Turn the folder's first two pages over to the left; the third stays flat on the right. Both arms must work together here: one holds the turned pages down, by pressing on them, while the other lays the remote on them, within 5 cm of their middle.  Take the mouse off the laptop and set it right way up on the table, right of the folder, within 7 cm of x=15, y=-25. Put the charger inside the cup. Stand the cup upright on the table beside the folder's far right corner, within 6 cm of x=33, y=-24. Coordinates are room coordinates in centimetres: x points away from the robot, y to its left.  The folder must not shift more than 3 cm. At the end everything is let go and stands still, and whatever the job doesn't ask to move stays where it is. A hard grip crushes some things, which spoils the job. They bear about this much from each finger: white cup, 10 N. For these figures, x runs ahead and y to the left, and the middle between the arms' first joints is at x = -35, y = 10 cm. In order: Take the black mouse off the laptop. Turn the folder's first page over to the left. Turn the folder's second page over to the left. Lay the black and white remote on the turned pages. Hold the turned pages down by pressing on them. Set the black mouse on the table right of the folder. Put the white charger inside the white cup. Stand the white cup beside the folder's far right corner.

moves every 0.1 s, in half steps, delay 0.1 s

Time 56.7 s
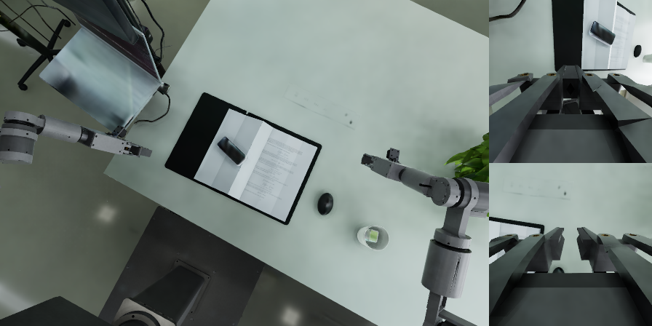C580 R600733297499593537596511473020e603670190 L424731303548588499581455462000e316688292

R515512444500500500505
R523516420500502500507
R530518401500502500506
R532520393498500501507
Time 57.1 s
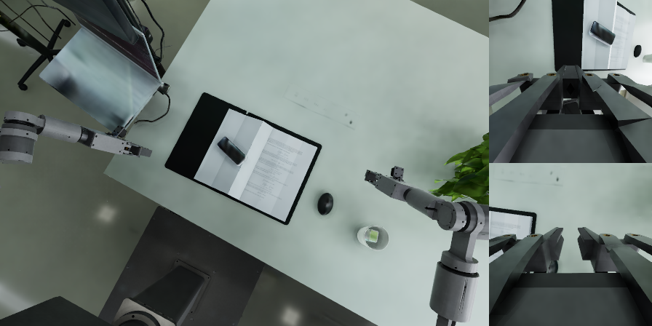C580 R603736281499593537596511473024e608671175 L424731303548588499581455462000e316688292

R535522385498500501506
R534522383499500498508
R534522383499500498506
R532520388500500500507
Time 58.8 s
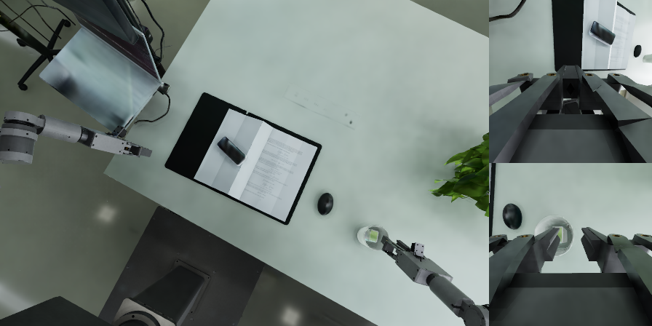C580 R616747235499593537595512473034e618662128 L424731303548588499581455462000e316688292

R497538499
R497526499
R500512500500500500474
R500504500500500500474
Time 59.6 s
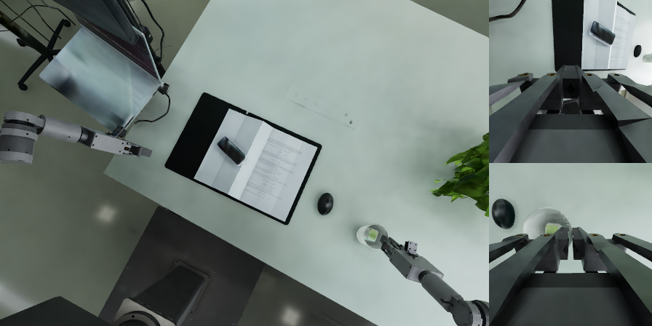C580 R616753235499593537595512472006e616664128 L424731303548588499581455462000e316688292

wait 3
R500494500
R500488500
R500480500
R502474499
R500476500
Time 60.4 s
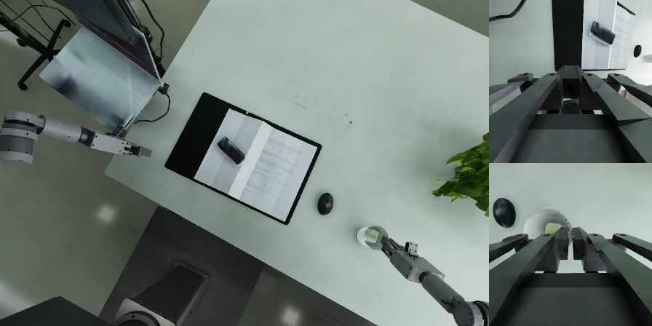C580 R616750235499593536595512473006e617663128 L424731303548588499581455462000e316688292

R500482500
R501490502
hold
hold
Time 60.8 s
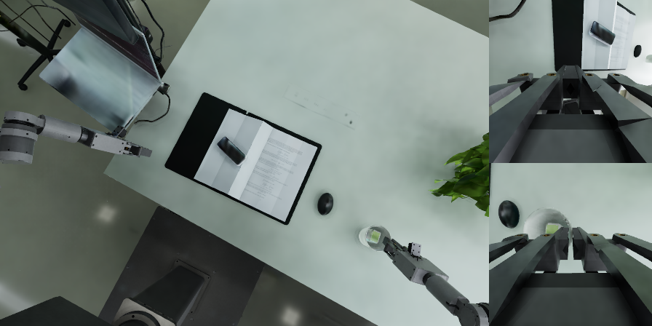C580 R616748234499593536595511473006e617662128 L424731303548588499581455462000e316688292

hold
R497500512
R493500526
R486500554
R482498578
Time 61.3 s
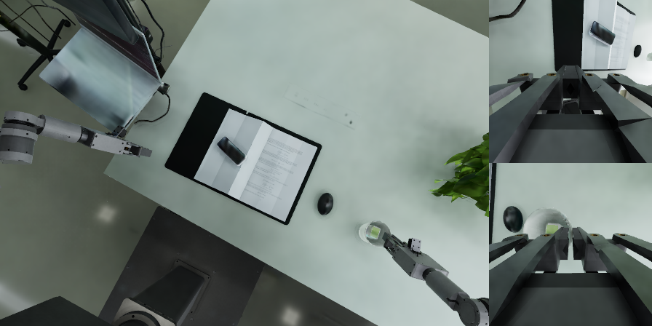C580 R614747243499593536595512472006e616667138 L424731303548588499581455462000e316688292

R474496606
R469496624
R465496633
R466496635
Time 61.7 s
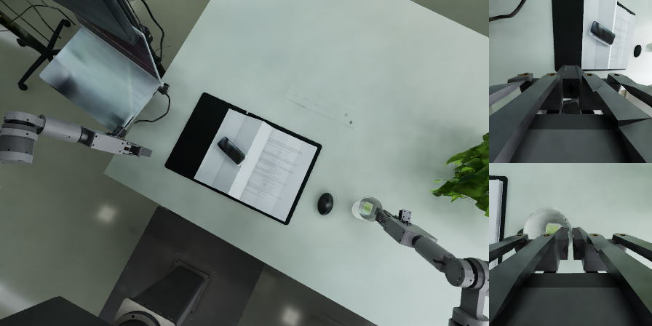C580 R609747264499593537595512472006e611673157 L424731303548588499581455462000e316688292

R464496636
R466496630
R465498628
R467498623
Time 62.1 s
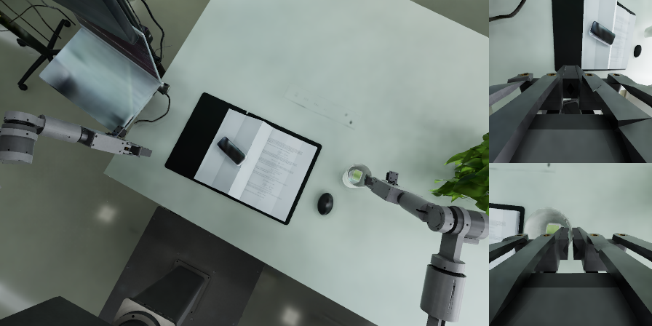C580 R602748291499593536595512472006e601676183 L424731303548588499581455462000e316688292

R475512586
R485526552
R492528520
R496520506
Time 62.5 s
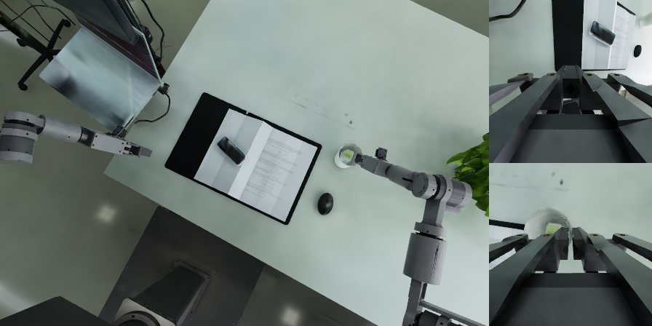C580 R599752303499593536595512472006e594674196 L424731303548588499581455462000e316688292

R498510501500498500518
R500502500500498500518
R500500500500500500515
R500500500500500500505
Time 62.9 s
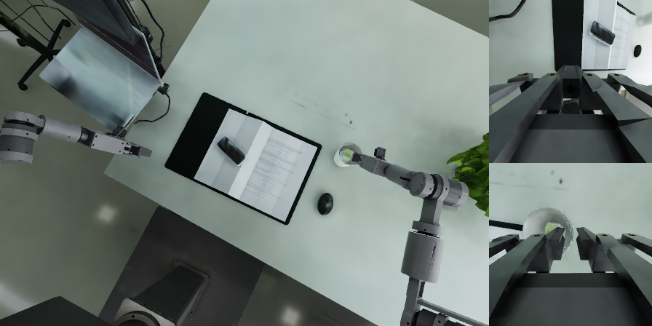C580 R599753304499593537596512473021e593674197 L424731303548588499581455462000e316688292

hold
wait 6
R500490500
R500480500
R502454495
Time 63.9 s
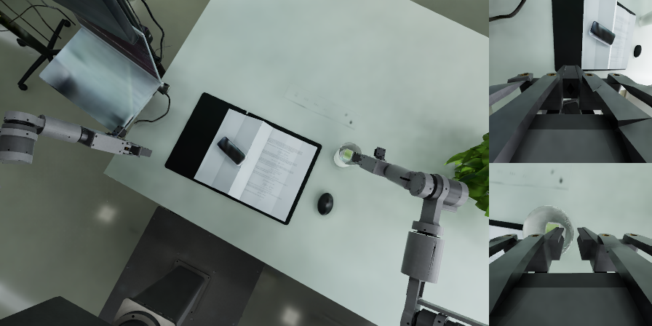C580 R599752303499593536596512473021e594674196 L424731303548588499581455462000e316688292

R501434488
R502430481
R502428477
R503452483
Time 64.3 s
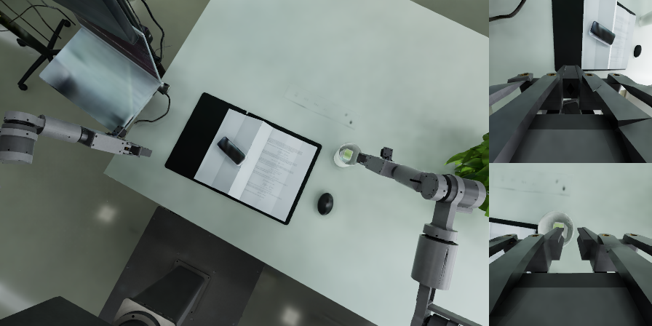C580 R599738300499593536596511473021e598671195 L424731303548588499581455462000e316688292

R502470490
R502486495
R501496497
hold
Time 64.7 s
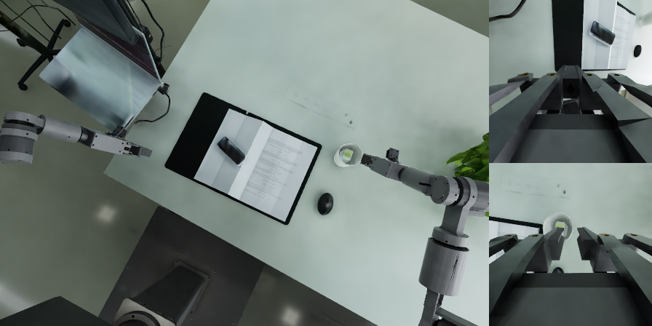C580 R599734298499593536596511473021e600670194 L424731303548588499581455462000e316688292

hold
hold
hold
hold
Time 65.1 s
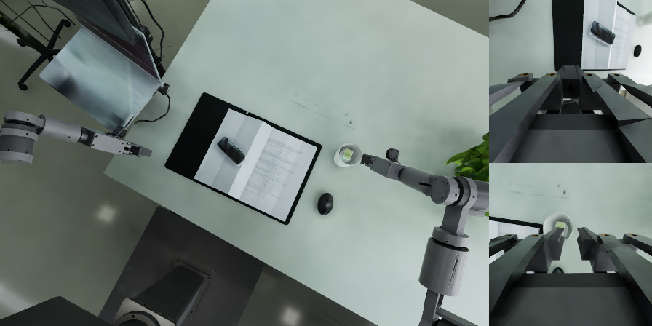C580 R599734298499593536596511473021e600670194 L424731303548588499581455462000e316688292

hold
hold
hold
hold
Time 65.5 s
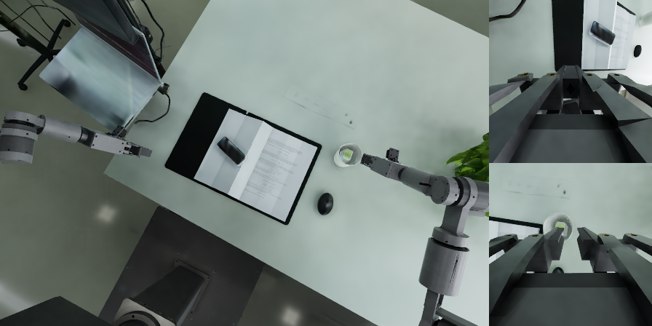C580 R599734298499593536596511473021e600670194 L424731303548588499581455462000e316688292

hold
hold
hold
hold
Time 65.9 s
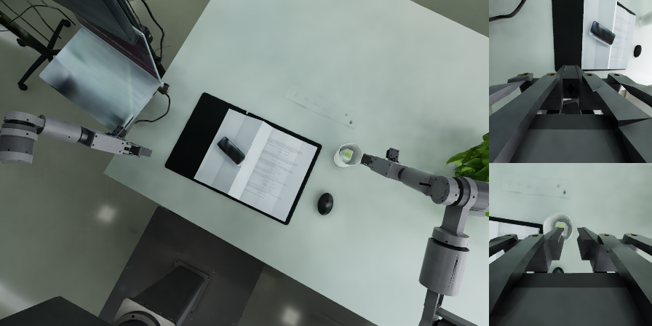C580 R599734298499593536596511473021e600670194 L424731303548588499581455462000e316688292

done
